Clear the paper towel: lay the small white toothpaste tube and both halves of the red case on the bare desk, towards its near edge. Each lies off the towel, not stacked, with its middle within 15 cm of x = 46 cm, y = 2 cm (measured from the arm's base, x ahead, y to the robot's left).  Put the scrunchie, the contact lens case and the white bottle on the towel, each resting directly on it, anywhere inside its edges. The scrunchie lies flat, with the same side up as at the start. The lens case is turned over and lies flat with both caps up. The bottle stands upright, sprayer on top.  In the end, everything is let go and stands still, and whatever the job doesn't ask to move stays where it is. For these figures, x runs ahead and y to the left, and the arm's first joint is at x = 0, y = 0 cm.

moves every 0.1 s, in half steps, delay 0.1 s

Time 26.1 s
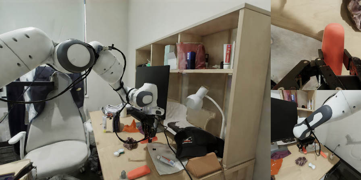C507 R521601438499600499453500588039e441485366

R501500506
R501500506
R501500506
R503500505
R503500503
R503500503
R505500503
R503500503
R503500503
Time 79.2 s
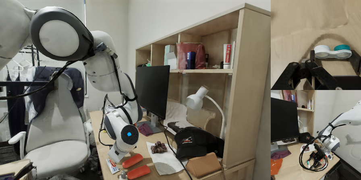C507 R482610428483563575598500522065e452472332

R497498497
R499498496
R499498496
R497498497
R497498497
R497498497
R497498497
R497500497
R497500497
R497500497
R497502497
hold
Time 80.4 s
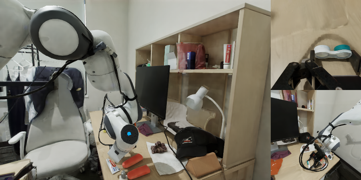C507 R481609427483564575598500522065e452472332

hold
hold
hold
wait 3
R502500501500500500523
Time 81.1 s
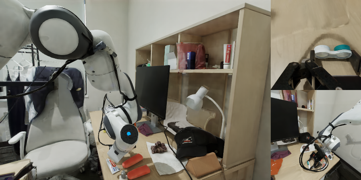C507 R481610427483564575598500522065e451472333

R502498501500500500523
R502498501500500500523
R502498501500500500516
R500480502489500498506
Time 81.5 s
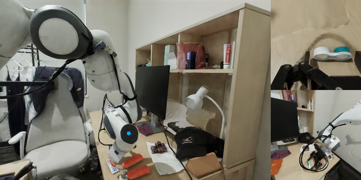C507 R481609427483564575598500522085e451471333

R500462502479500497500
R499456502466500494500
R492454502455500490500
R487462499448498490500
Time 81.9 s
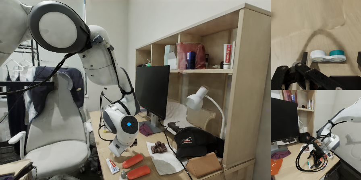C507 R483606428485571569598500521088e447467337

R485470495446500490500
R486480491444500491500
R489488486444502491500
R492496483444502491500
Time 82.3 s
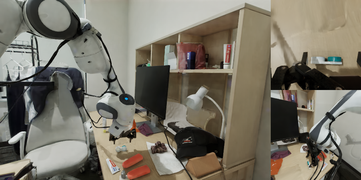C507 R482601430490588547597499523088e433459348

R492502483446502490500
R490506482445502492500
R492510483445502494500
R496512484443502495500
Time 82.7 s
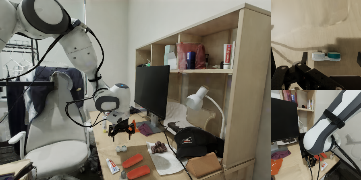C507 R481598430497597523597498522088e421456358

R501514485443502493500
R507520484440502491500
R513528485440500489500
R517532486438500488500
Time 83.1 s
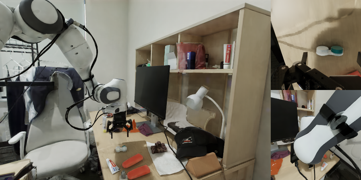C507 R479595430501600498598499522088e412457365

R521534485438500488500
R523534486435500487500
R525532486435500487500
R528532487435500485500
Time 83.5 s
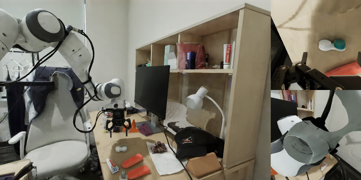C507 R477595430505596472598501522088e408464374

R530532489437500484500
R530532489452500487500
R532532488467498489500
R531528482478498493500
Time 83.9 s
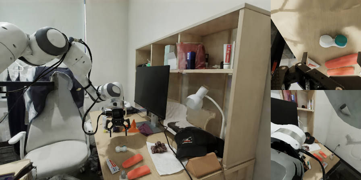C507 R477596431510587451598501522088e407475382

R529522477483500496500
R525516474485500497500
R521516475487500499500
R516520480489500498500
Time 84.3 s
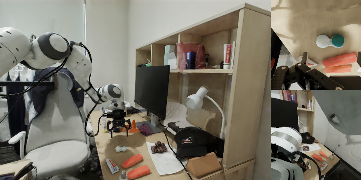C507 R479597430512584447598500522088e407479384

R511518487494500499500
R507512494
R500504502
R495498505
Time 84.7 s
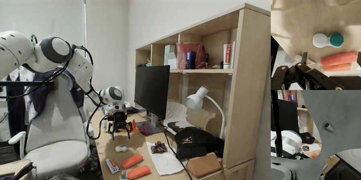C507 R481599428513581443597500522088e408482385

R495496503
R494496501
R496496499
R497496497
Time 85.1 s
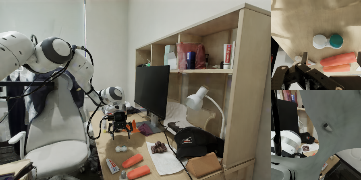C507 R481599429513582444597500522088e408482385

R497496497
R497496497
R495496497
R495496497
R497498497
R497500495
R497500495
R497502497
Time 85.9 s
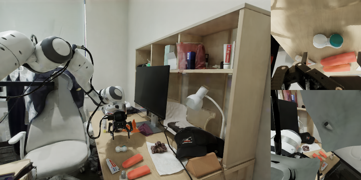C507 R481599429513582444598500522088e409482385

hold
hold
hold
hold
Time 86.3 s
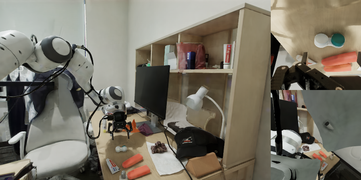C507 R481599428512582444598501522088e409482385

hold
R501518498500504500500
R503532493
R502542491500506500500
R505542495
R508544500
